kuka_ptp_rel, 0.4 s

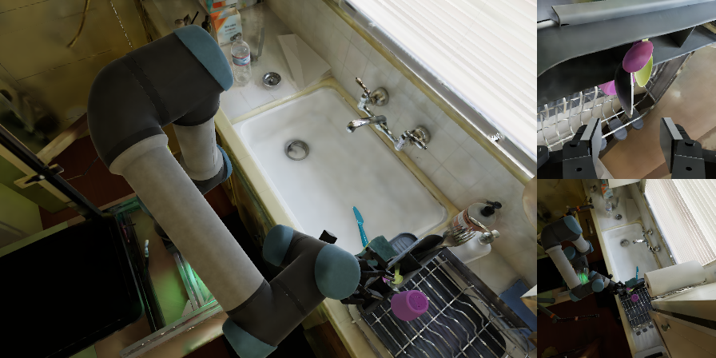R joints -259 -80 103 15 59 17, 362 -479 407, 64 -56 -53, 76 36 54, 42. Camera 80 -459 1121, 24 42 -87, 87 -49 0

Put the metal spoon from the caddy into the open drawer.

PTP_REL {A1 1.15, A2 1.99, A3 -1.12, A4 -1.07, A5 0.90, A6 0.80}
GRIP(36.3)
